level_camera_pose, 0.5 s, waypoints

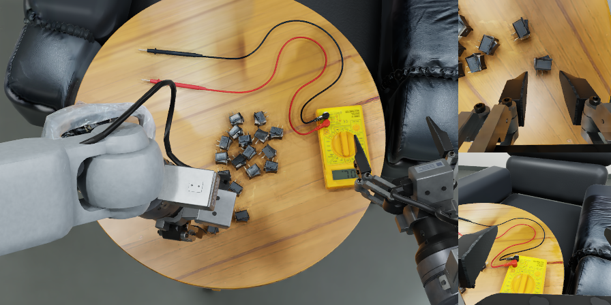R 212 948 271, -24 27 93, 97 1 25, 98. L -36 1066 165, 29 96 -5, -18 0 -98, 33. Camera 1112, 0 97 24, 100 0 0
R553737318476527593597501525098 L491767291529596495482500402033

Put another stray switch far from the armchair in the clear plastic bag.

L494774291529596495481500402033
